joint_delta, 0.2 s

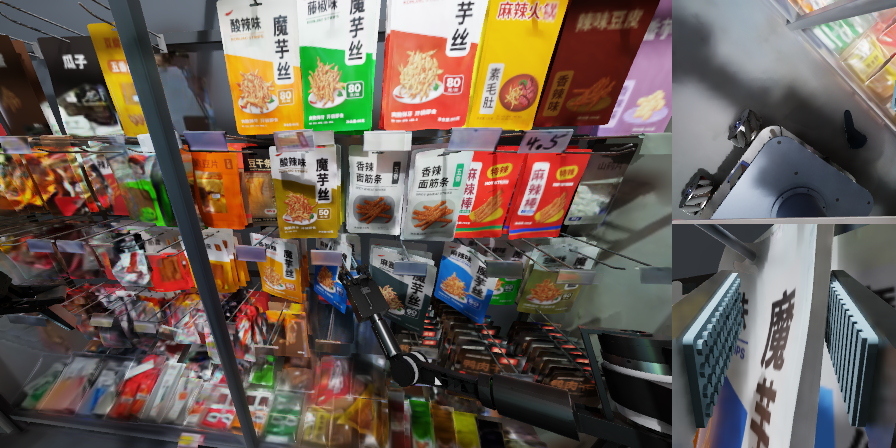R joints -38 76 -59 92 -58 -30, 722 -37 118, 83 36 43, 40 -92 -1, 31. L joints -55 -3 -110 76 -126 119, 344 490 197, 29 -1 -96, 60 -78 19, 84. Torso joints 81. Base. Camera 93 -1 503, 93 0 -38, -1 -100 -1

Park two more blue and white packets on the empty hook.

R513496520464520556496 B500500500
